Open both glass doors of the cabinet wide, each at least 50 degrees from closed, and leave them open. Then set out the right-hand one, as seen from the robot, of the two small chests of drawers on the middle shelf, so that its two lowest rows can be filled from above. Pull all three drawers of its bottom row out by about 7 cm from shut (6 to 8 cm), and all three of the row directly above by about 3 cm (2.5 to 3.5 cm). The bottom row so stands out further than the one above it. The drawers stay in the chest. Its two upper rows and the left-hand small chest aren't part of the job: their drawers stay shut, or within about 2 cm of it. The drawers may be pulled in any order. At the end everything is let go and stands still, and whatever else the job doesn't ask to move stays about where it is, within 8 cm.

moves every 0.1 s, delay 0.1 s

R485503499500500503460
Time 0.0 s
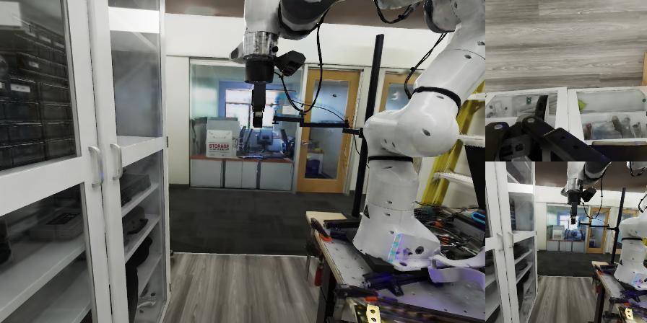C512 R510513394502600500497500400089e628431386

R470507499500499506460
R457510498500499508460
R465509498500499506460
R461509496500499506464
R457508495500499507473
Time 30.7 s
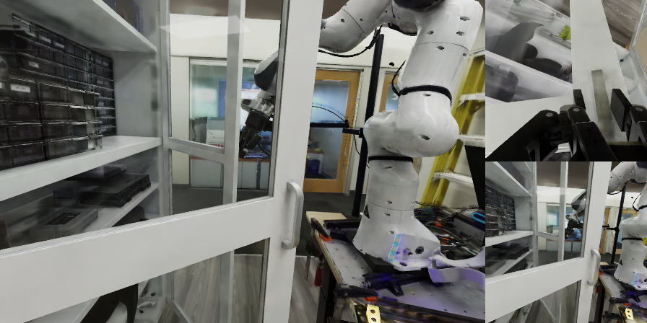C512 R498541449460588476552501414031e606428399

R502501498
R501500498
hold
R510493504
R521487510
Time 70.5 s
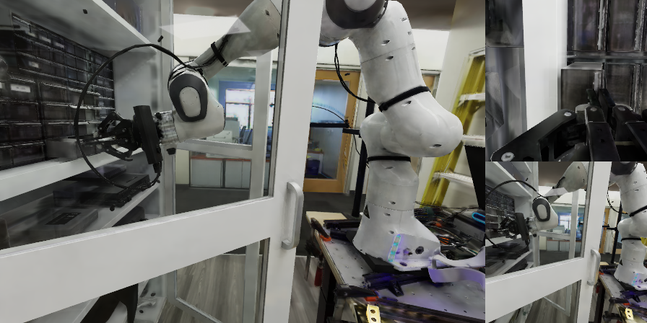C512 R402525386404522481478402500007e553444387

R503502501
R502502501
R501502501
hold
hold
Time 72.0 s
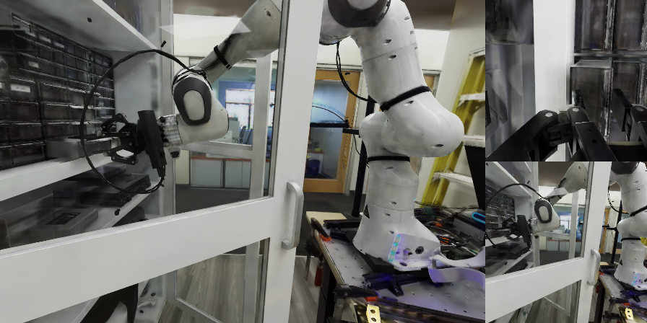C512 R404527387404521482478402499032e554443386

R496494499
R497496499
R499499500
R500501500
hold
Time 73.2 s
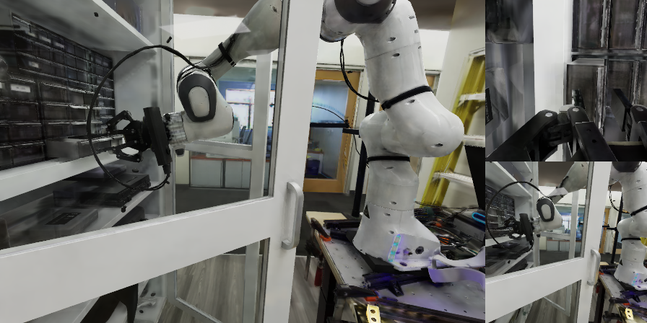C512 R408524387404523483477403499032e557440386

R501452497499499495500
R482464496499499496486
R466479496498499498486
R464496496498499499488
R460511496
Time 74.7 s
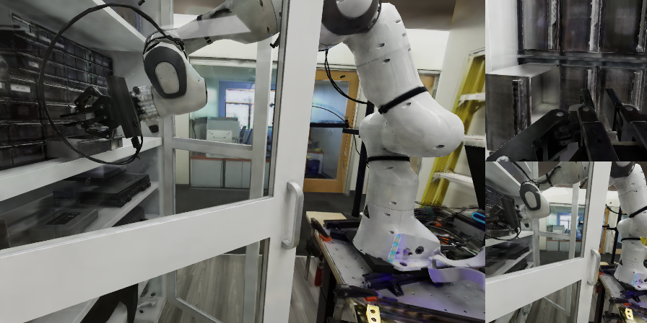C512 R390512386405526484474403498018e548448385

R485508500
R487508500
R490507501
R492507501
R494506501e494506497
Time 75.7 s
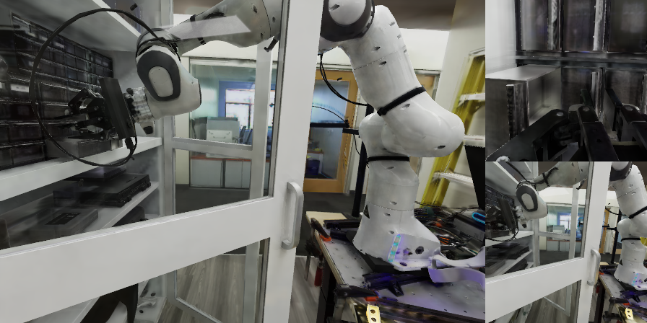C512 R386514386405527483473404499018e545451384

hold
hold
R500498499
hold
hold
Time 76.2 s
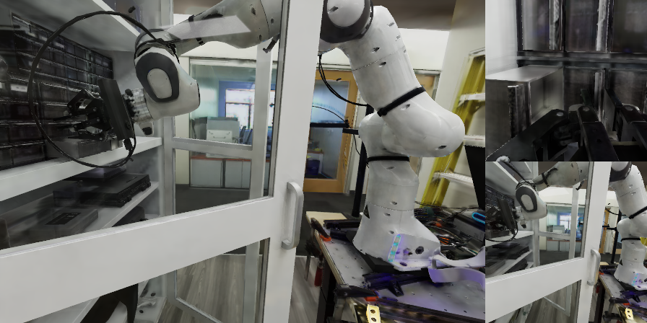C512 R386514386405527483473404500018e544451383

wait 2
R500500500
R500500500500500500482
R500500500500500500482
R500500500500500500485
R500500500500500500493
R500500500500500500493
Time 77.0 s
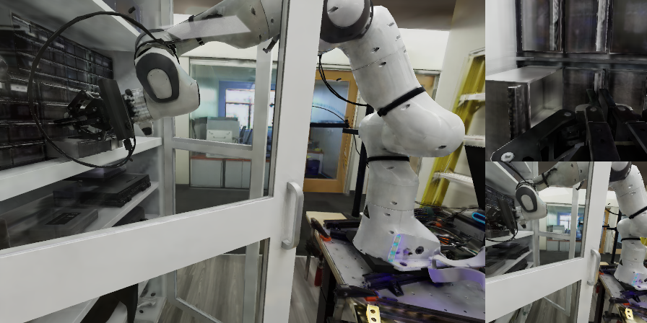C512 R386514386405526483473404500007e544451383

R500500500500500500493
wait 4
R502501500
R504502500
R509502501
R513503501
R513503501
R517503501
R519503501
R521503501
R519503501
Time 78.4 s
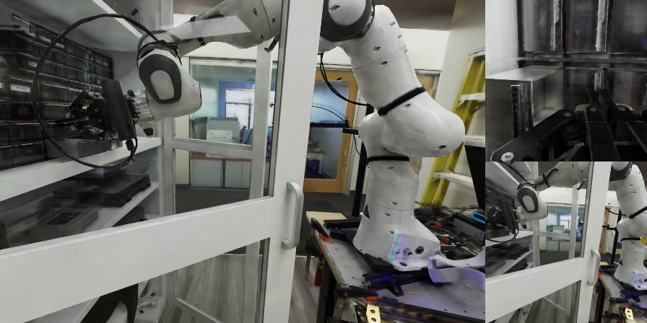C512 R387514386405526482474403500007e545450384

R520503501
R521503501
R519503501
R517503501
R514503501
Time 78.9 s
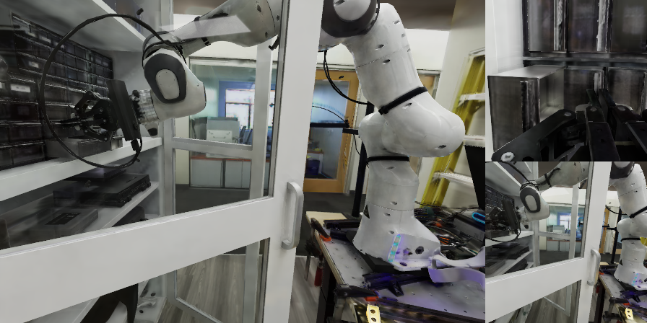C512 R390514386405526481474404500007e547448384

R513503501
R512503501
R511503501
R510503501
R507503501
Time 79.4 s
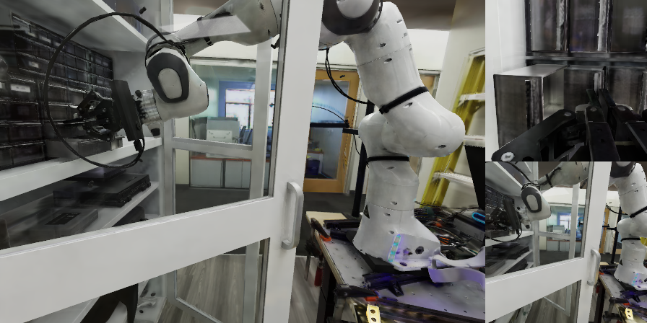C512 R392514386405526482474404500007e549447384

R504503501
R502503501
R500503501
R499503500
R499503500
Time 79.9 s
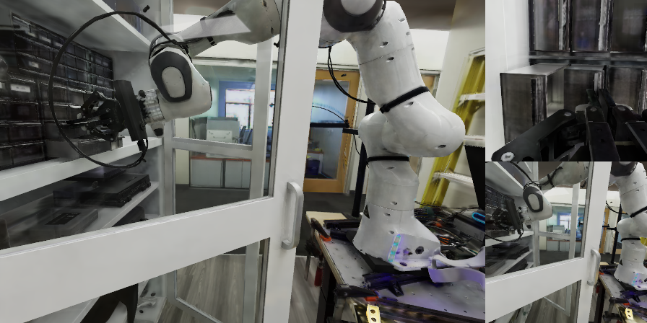C512 R394514386405526483474404500007e550446384

R499503501
R499503501501500499525
R499503500501500499525
R498503500501500499524
R497498500500500500515
R495494499500500501506
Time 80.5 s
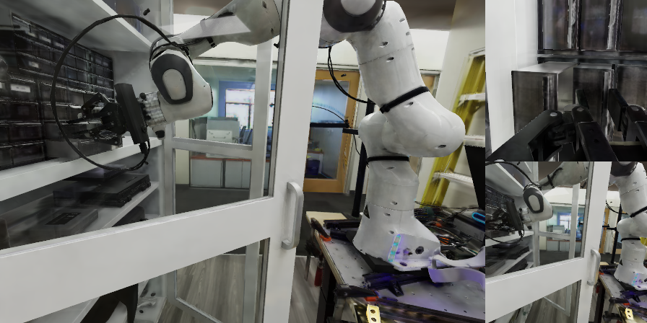C512 R394516386405528483472404499029e550446384

R495492499
R495492499
R495493499
R497496500
R498499500
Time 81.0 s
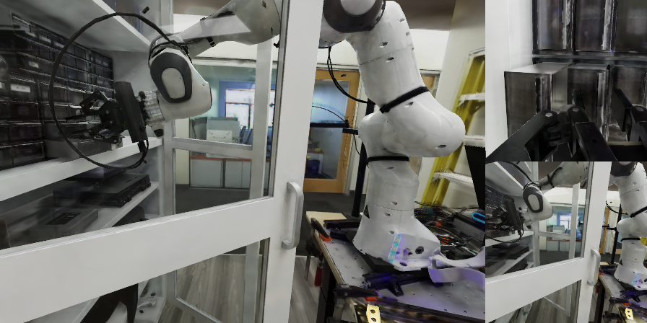C512 R394515386405526483473404499032e550446384

hold
R499503500
R507502500
R515500500
R520499508
R526497515500502500500
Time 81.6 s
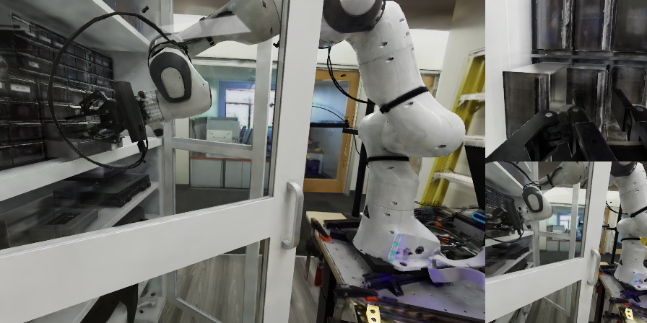C512 R394515386405527483473404499032e550446384

R523494529501503501500
R519491539501505501500
R514490536500504502500
R505491537500504502500
R498493534500503501500
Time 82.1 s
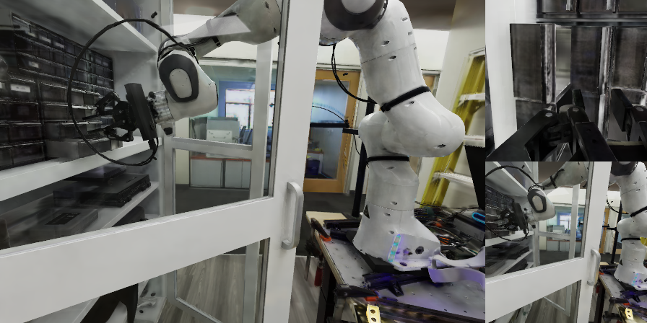C512 R397515397405528489472404499032e552444385

R496495525
R487496514500501501486
R481499505499500501486
R478502500498500500488
R478504499
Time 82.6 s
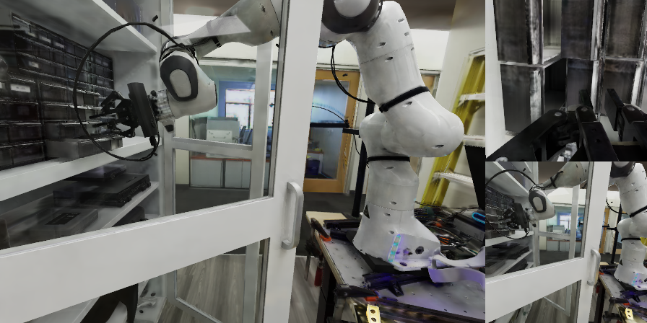C512 R394513405404527491473404498019e551445387

R484503499
R486502499
R488501499
R488501499
R491501499
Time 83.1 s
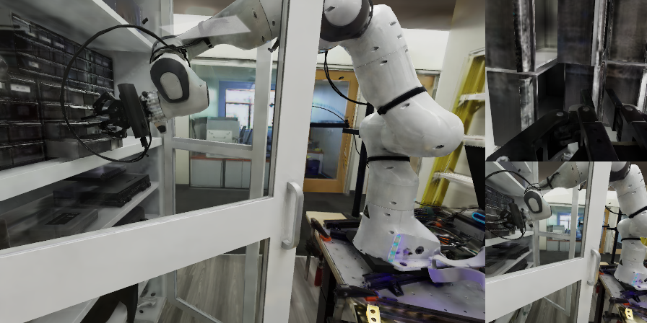C512 R390513404404527492473404498018e546449387

R491502499
R490502500
R491502500
R493501500
R495501500
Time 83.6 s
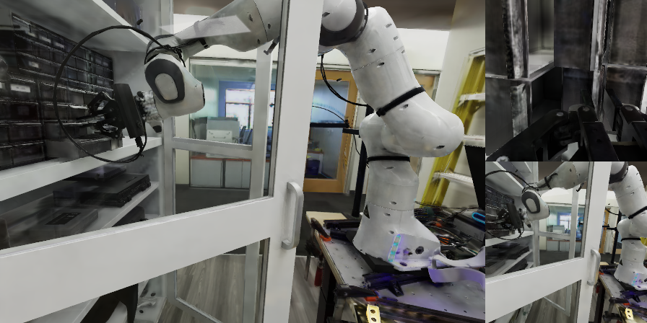C512 R386514404404527492473404498018e544451386

R497501500
R499500501
hold
hold
hold
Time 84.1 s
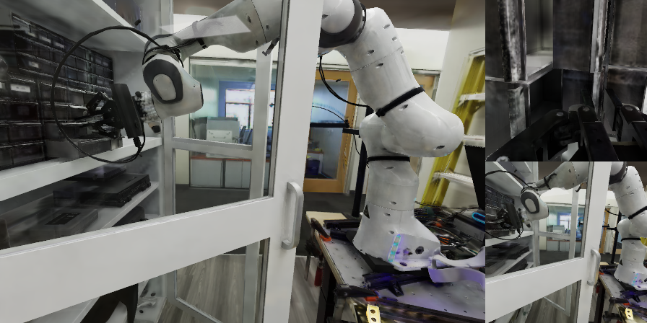C512 R385514404404527491473404498018e543452386

hold
hold
hold
hold
hold
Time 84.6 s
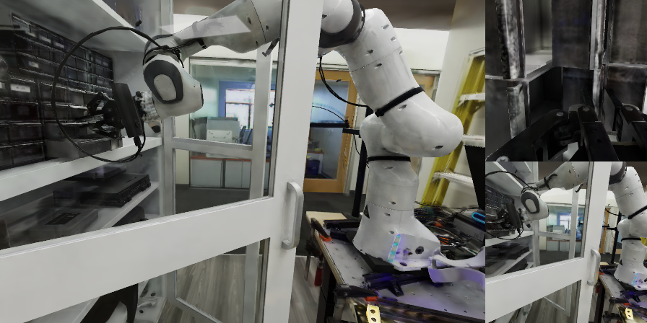C512 R385514405404527491473404500018e543452387

hold
R499500499
R498501499
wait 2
R498501500501500500482
R498501500501500500482
R498501500501500500485
R498500500500500501493
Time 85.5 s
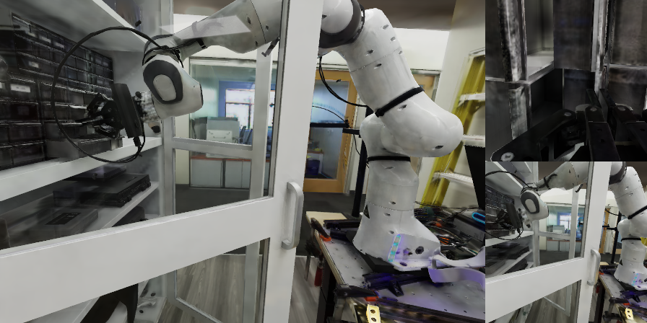C512 R385514404404527491472404500007e543452387

R498500500500500501493
R498500500500500501493
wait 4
R501500500
R503501500
R507502500
R512502500
R512503500
R515503500
R518503500
R521503501
R521503501
R523503501
R524503501
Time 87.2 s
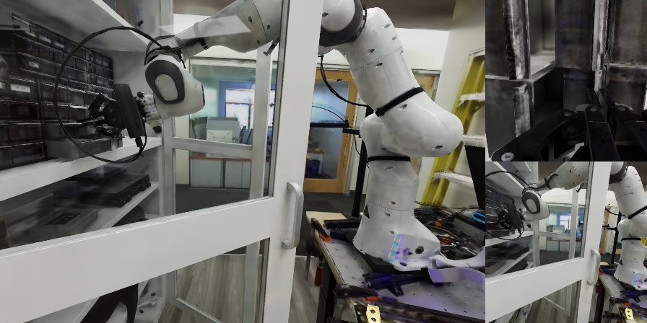C512 R387514404404527491473404500007e544451387

R522503501
R520503501
R518503500
R516502500
R515502500
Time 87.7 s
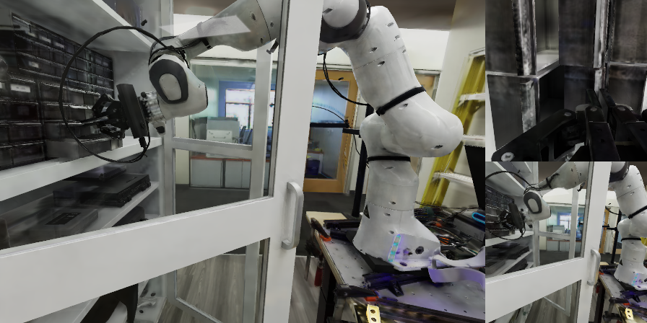C512 R389514404404527491473404500007e546450387

R514503500
R513503500
R511503500
R508502500
R504502500
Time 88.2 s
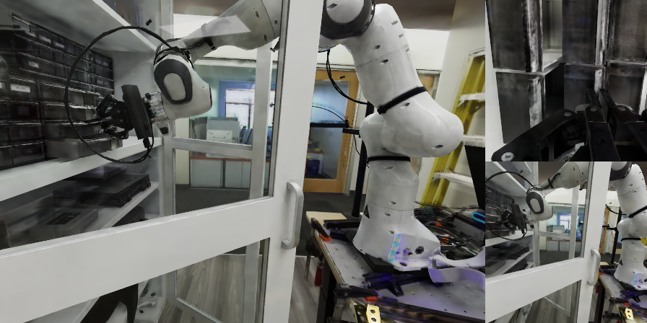C512 R392514404404526491474404500007e548448387

R501502500
R499502500
R498502500
R498502500
R498502500
R498502500
R498502500
R498502500
R498502500
R498502500
R498502500
R498502500
R498502500
R498502500
R498502500
R498502500
R498502500501500499525
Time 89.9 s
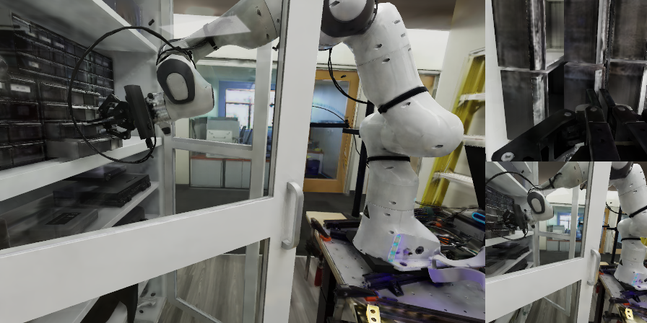C512 R393514404404526491474404500007e549447387

R498502500501500499525
R499502500500500499525
R498498500500500500515
R499494500500500501507
R499492500
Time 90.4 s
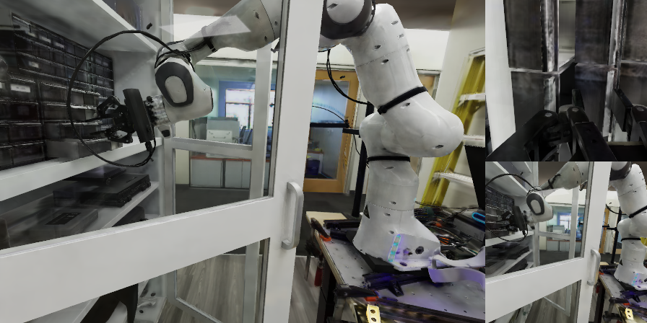C512 R392517404404527491472404499032e548448387

R500493500
R501496501
R502498501
R503499500
R503499500
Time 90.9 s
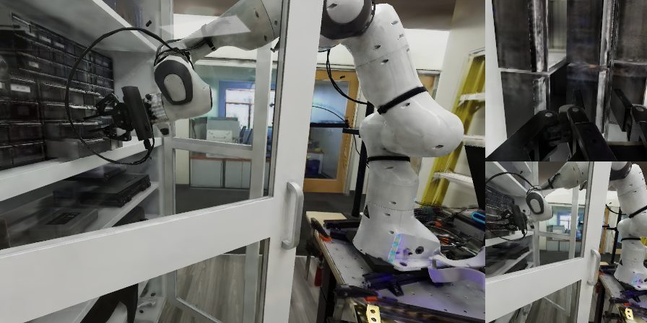C512 R392515404404527491473404499032e548447387

R503499500
R510498501
R518498501
R523498508
R526497515500501500500
R520495528501502501500
R514494538501502501500
R508495535
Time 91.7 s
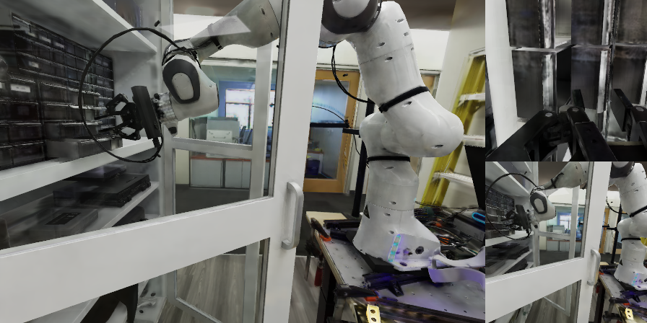C512 R397515410404528494472404500032e551445388

R498496536500501502500
R490498531499501502500
R488499522
R479501512498500501485
R473503504498499501485
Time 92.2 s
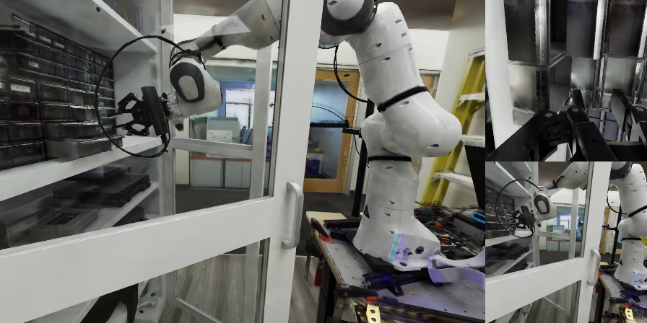C512 R398513422404528498472404498031e551445391

R470505500498499501488
R471506499
R478507499
R480506500
R482506500
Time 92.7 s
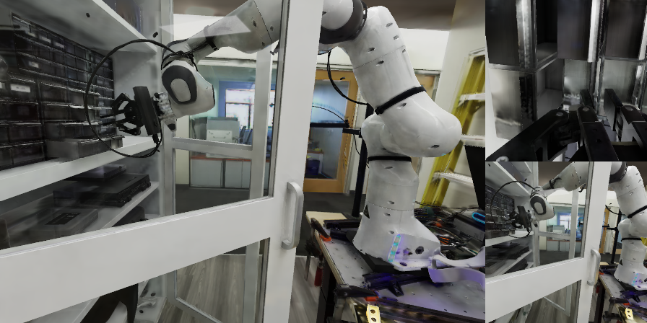C512 R391512422404527497473404498018e547449391

R483505500
R485505500
R485506500
R485506500
R486506500
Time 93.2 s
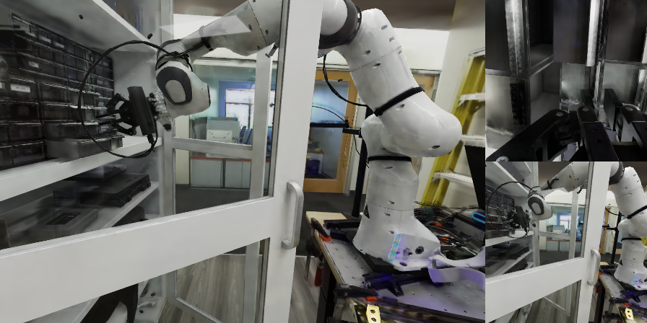C512 R388513422404527497473404498018e544451391

R488506500
R490506500
R492505500
R493505500
R494505500
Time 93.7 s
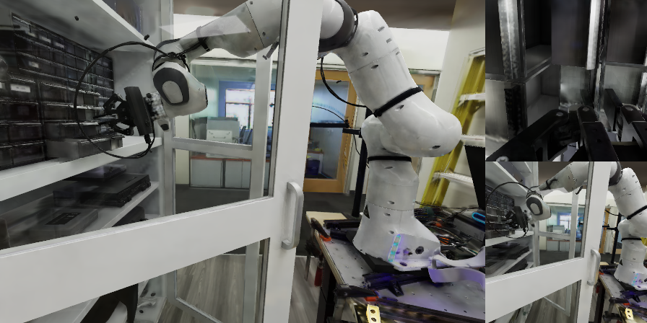C512 R386513422404527497473404498018e543453391

R494505500
R495505501
R496503502
R498502502
hold
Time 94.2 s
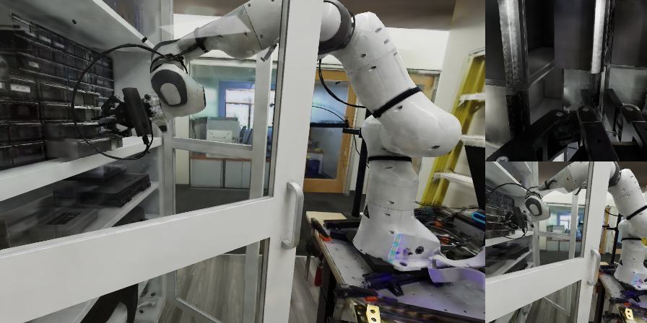C512 R385514422404527496473404499018e541454391

hold
hold
hold
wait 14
R499499499500500500482
R499499499500500500482
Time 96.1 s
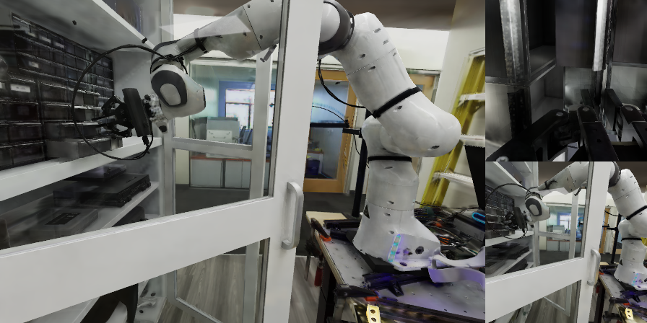C512 R385514423404527497473404499017e541454392

R500499499500500500484
R500500500500500500493
R500500500500500500493
R500500500500500500493
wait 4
R502500500
R504501500
R509502501
R513503501
R513503501
R517503501
R519503501
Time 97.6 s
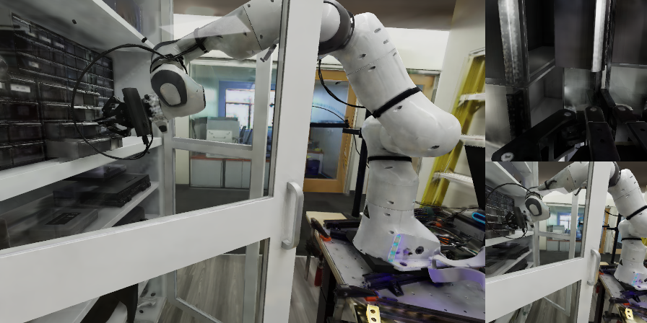C512 R385514422404527497473404500008e541454392

R521503501
R520503501
R521503501
R521503501
R520503501
